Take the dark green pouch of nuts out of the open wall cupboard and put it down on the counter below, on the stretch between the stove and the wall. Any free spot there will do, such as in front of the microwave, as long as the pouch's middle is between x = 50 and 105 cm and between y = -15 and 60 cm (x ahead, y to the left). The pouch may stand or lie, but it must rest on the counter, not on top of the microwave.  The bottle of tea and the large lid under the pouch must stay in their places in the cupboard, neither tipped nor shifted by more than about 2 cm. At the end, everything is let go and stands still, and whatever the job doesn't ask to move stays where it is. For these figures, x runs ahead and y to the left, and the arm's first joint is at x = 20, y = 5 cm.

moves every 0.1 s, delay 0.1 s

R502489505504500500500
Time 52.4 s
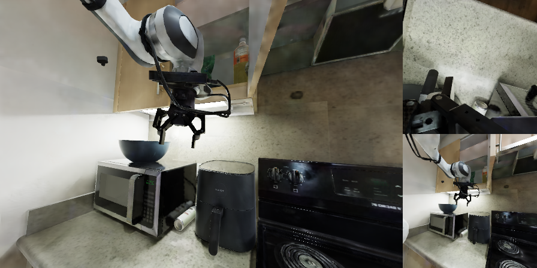C496 R483504340492600497401492511088e431437237

R505477509508500499500
R508460514514500499500
R509453516517499498500
R510450519518499498494
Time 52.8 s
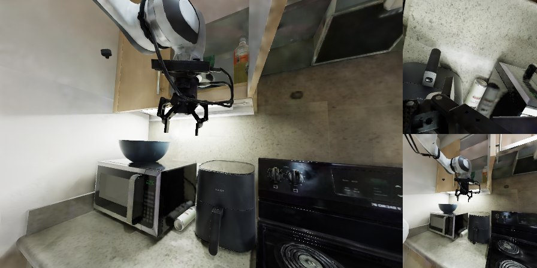C496 R487487347495598519401493509087e431438233

R510451519517500498494
R510451520518500499494
R510450519518499499500
R510450518518499498500
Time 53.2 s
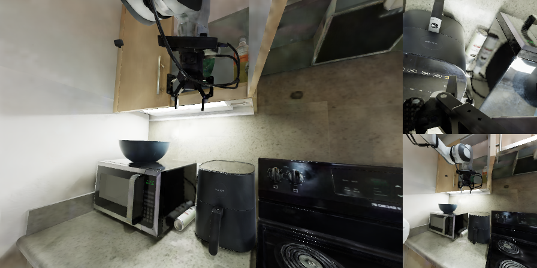C496 R491468354497591541400494507081e431439230

R510450520518499498500
R510450520518499498495
R511450519518499498495
R511450519518500498495
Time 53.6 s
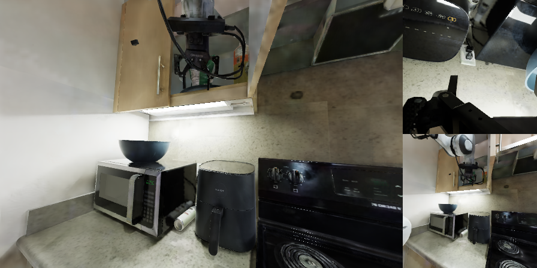C496 R496446362500577564400496505076e433439228

R510450520518500499500
R510450520518499498500
R511449521518499498500
R511449521518499498495
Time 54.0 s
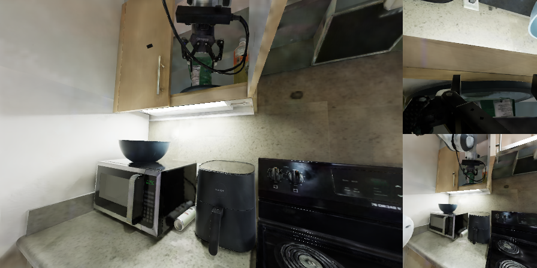C496 R500425370502557582400497504074e436439229

R512449520518499498495
R512449520518499498494
R511450519518500498500
R508460516514500499500
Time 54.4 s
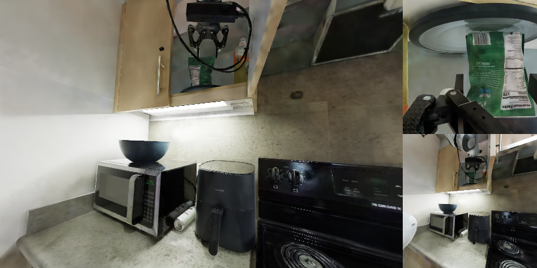C496 R505402379503531595400500503067e441438233

R507469513511499499500
R504484506505499499500
R502495502
hold
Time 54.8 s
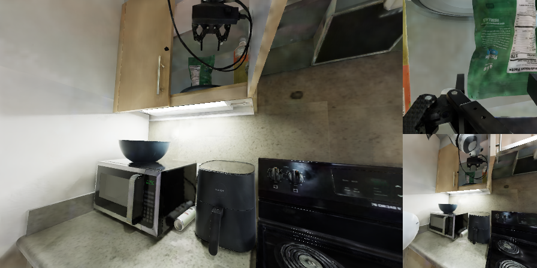C496 R506396382502525597400500502067e443437236

hold
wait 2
R502498510500499500500
R504496521500498500500
R507494531501497500500
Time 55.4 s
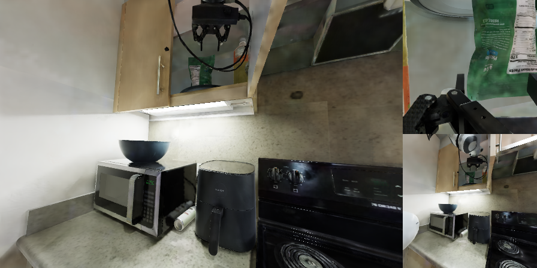C496 R507395385501525597400500501067e444437240

R508493532501497500500
R507493529500496500500
R506493528500496500500
R503495519
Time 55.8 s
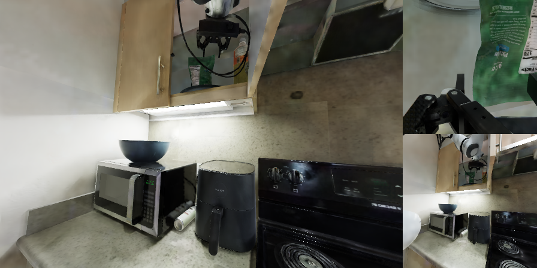C496 R509393398496525597400500496067e447436252

R501497516
R500498515
R501498518
R501499515
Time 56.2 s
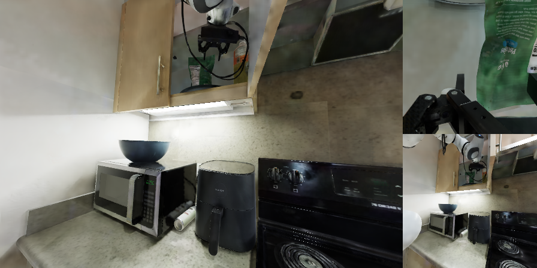C496 R510393405496525597400500496067e447436260

R500498509
R500498507
R500499510
R500499510
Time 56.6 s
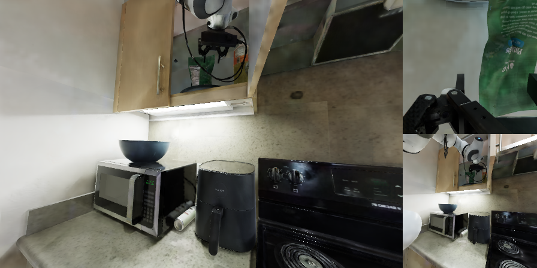C496 R509393408496525597400500496067e447436265

R500499508
R500499507
R500499507
R500499504
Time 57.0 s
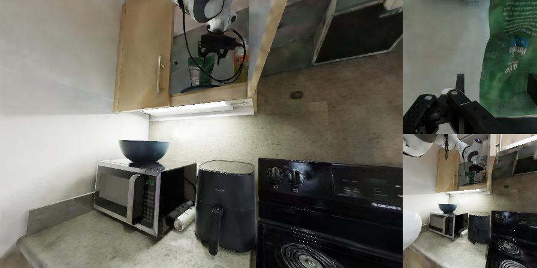C496 R509393411496525597400500496067e447436268

hold
hold
hold
hold
R500500500500499500460
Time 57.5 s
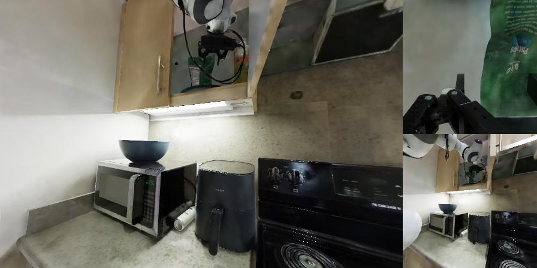C496 R509393411496524597400500496067e447436269

R500500500500499500460
R500499501500500500460
R500499502500500500460
R500500501500500500460
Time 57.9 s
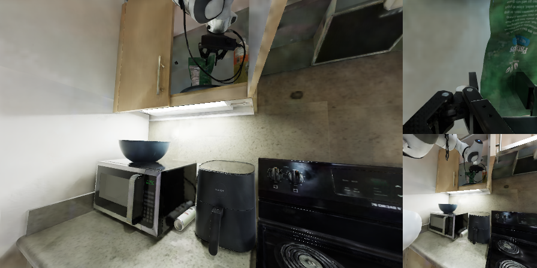C496 R509392411495524597400500495029e447436269

R501500500500500500466
R500500499500500500476
R500500500500500500485
R500493499500500500491
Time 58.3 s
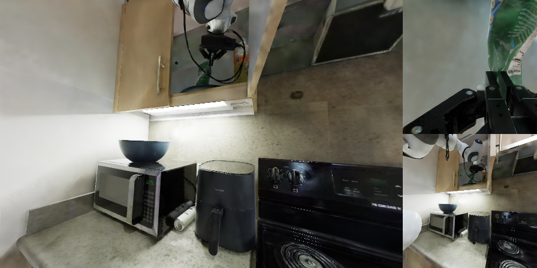C496 R509392411495524597400500495008e447436270

R499486498500500500493
R496474491500500500493
R493469485500500500493
R496480488
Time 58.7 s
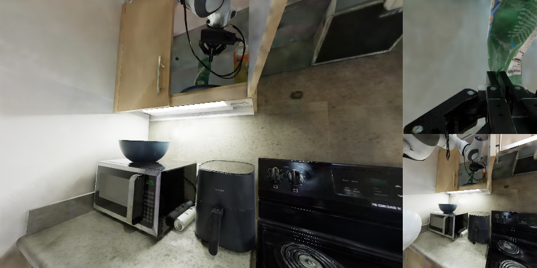C496 R508384408495524597400500495007e447437271

R499494496
R500502503
R499498502
R499496500
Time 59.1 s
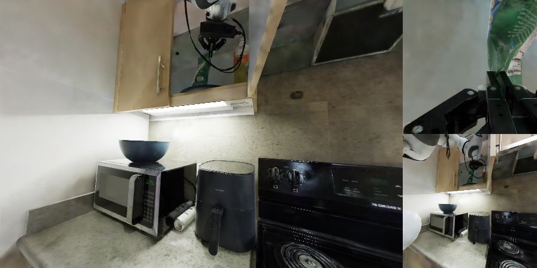C496 R508383407495525597400500495007e447437271

R500497499
hold
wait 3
R493500488
R487500476
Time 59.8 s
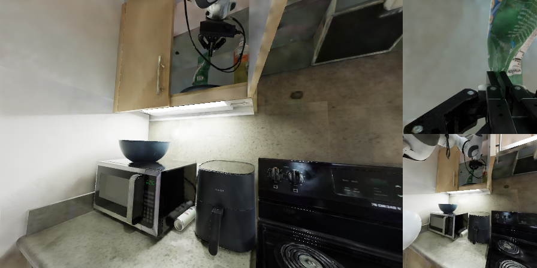C496 R507383406496525597400500495007e447436267

R482500466
R483502466
R484504471
R483504471
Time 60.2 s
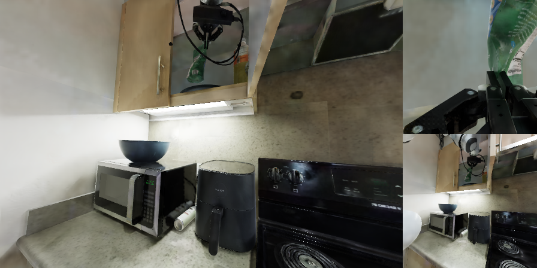C496 R500382392495524597400500495007e446436251

R484503468500502500493
R483503468
R481504469500504499493
R483506470499505499493
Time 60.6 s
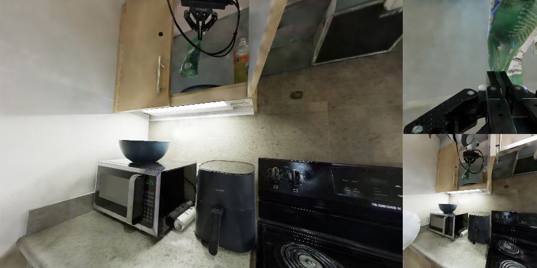C496 R493382379497524597400500497007e442438236

R482506470499506500493
R482506470500507500493
R482507471500509499493
R481509471500510500493
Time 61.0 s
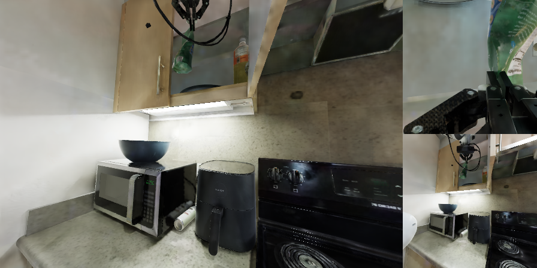C496 R486384367507524597400500507007e434442223

R482509471500510500493
R483510471500510499493
R482512472499510499493
R482517475499511500493
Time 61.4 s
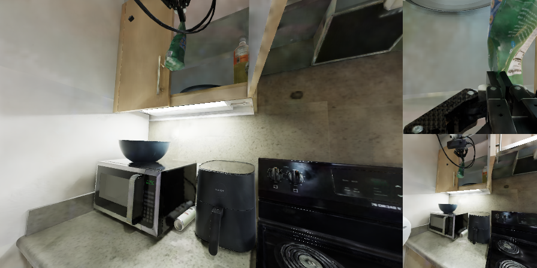C496 R478387355520524595402500521007e421448214

R484522477499511500493
R485525479499511499493
R488528484500510499493
R490533490499510499493
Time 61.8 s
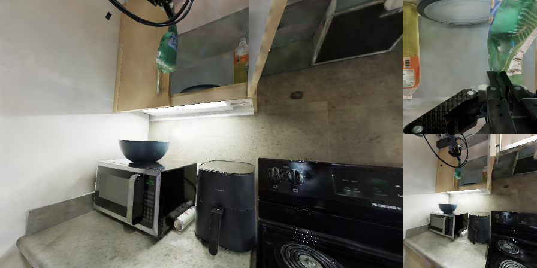C496 R471396346534525591406501535007e407457208

R492535493499509499493
R494534496499509499493
R495534498499508499493
R496536501499507499493
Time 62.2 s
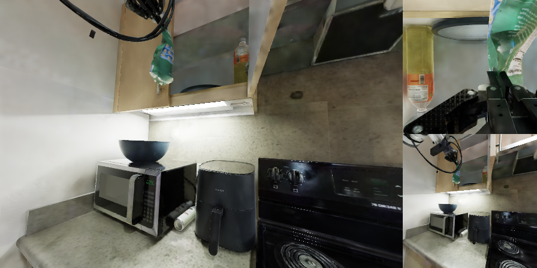C496 R468411344545526585411502546007e395466206

R496535500500507499493
R496535499500507499493
R496535500499507499493
R497535501499507499493
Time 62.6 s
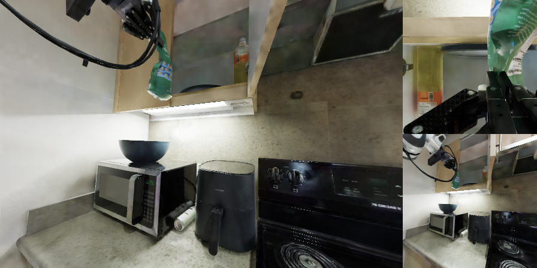C496 R466426345553527580416503554007e386474206

R496535500499508499493
R496535499499508499493
R496535500499508499493
R497534500499507499493
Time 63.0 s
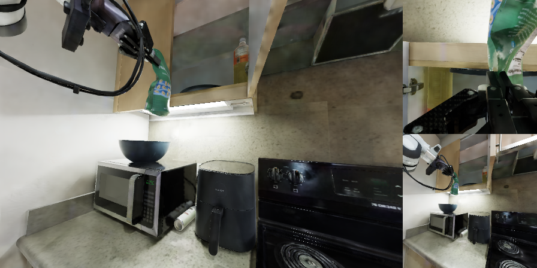C496 R464440345561528574422505563007e379483207

R496535501500506499493
R496535500500507499493
R496535500499507498493
R497534500499507499493
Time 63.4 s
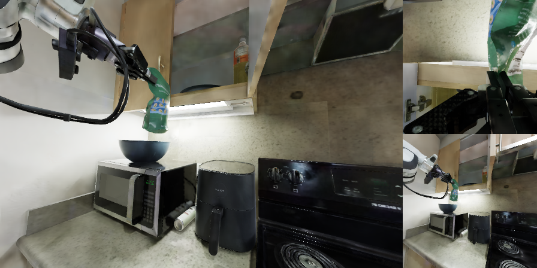C496 R462455346568528568428506570007e373492209

R496534500499507499493
R496536500499507499493
R495535499499507499493e499518495
R496535499499507499493e502514493
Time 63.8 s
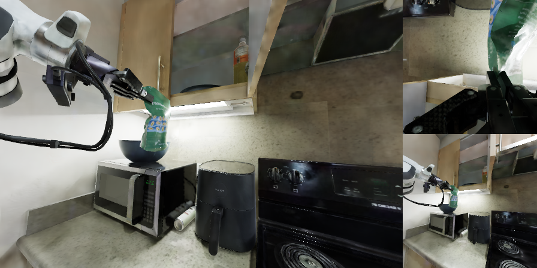C496 R461470346575528560436508576007e370501209

R494535500499507500493
R495536500499507499493
R498534499499508498493
R497534500500507499493e503505495
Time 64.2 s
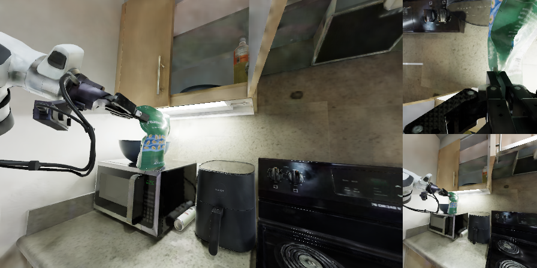C496 R459485346581529552444510582007e371505207

R496534500500507499493e506498492
R494536500499506499493
R496537499498507499493
R498534500499508499494
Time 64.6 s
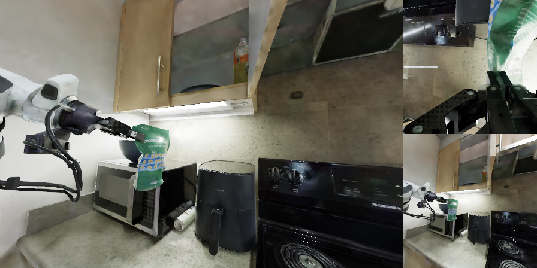C496 R456499346585528544452511587007e372505206

R497534501499507499493e499488504
R496534502499506499493e500483504
R496535500499506500493
R497535499499506499493
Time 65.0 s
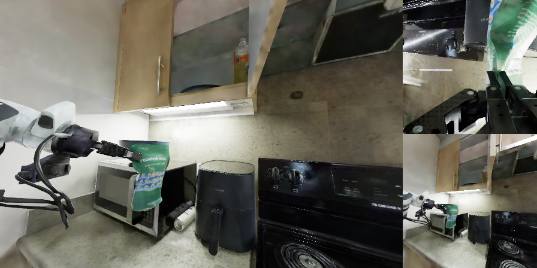C496 R455514347589529536459512591007e371503208

R498534500499505498493
R499535501500505499493e494490512
R500535500500504500493e495487511
R500535500
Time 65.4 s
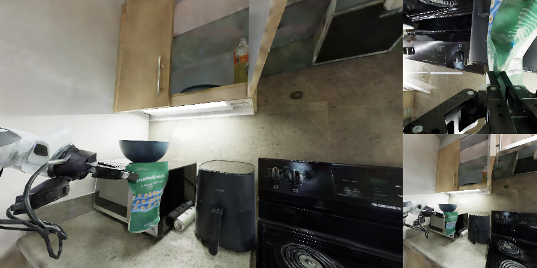C496 R453529347591529530465513593007e369501211

R501534500
R502534500
R503531499
R503526500
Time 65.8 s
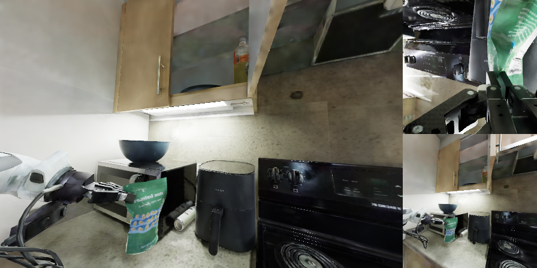C496 R453543347591528530466513593007e367499214

R502520500
R501513500
R502510499
R502510499
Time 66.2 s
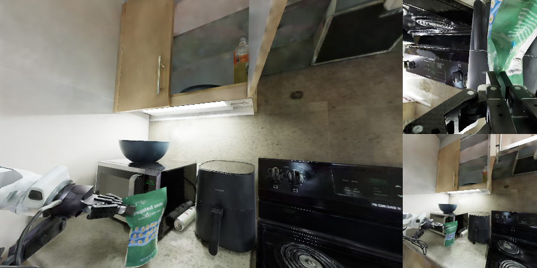C496 R453550347591528530466513593007e365499217

R502510499
R502508499
R502507499
R502507499
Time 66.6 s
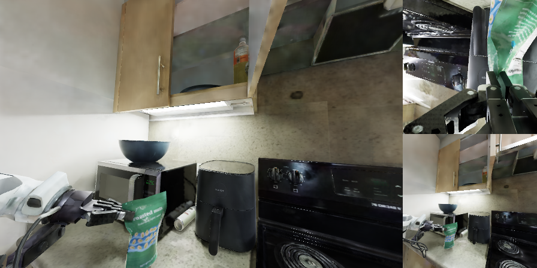C496 R453553347591528530466513593007e364499218

R502507500
R502506500
R502503499
R502500499e499505500
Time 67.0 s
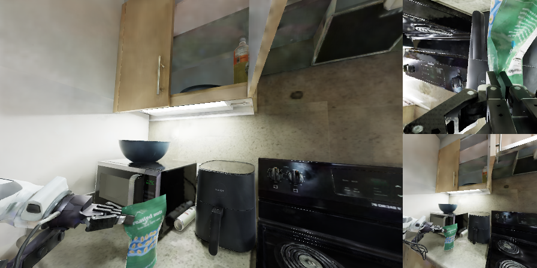C496 R453556347591528530466513593007e364500219

R502499498e499505499
R502499499
R503498499
R502499499
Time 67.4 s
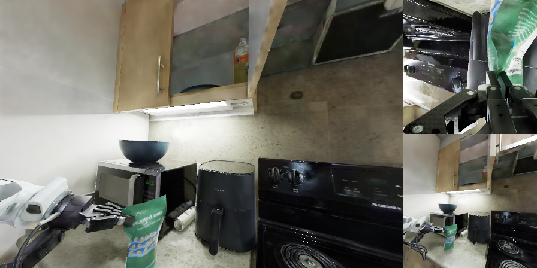C496 R453556347591528530466513593007e364501219

hold
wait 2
R500503500
R500506500
R500507500
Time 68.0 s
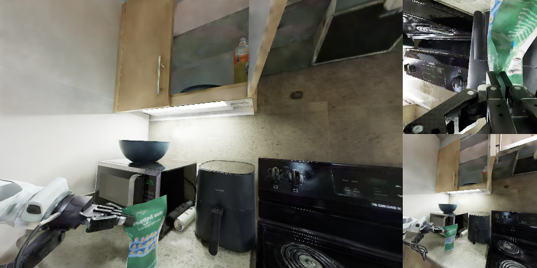C496 R454556347591528530466513593007e363501219

R500508501
R500508501
R500508500
R500508500
